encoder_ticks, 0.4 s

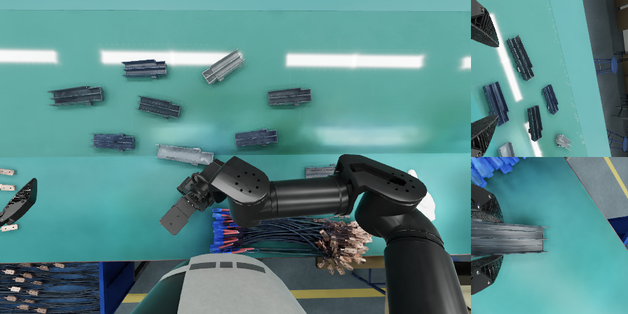R joints -45 -23 93 -116 10 41 61, 141 106 28, -35 36 -87, 70 71 1, 46. L joints 34 8 61 -141 0 44 -78, 261 448 224, 74 -30 -60, -38 -92 -2, 92. Camera 304 -24 725, -5 -2 -100, -1 -100 2
1540,1788,3101,726,2165,2509,2746,46,2432,2134,2742,445,2045,2552,1165,92

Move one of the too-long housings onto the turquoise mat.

1545,1791,3106,744,2167,2501,2741,2,2432,2134,2742,445,2045,2552,1165,92
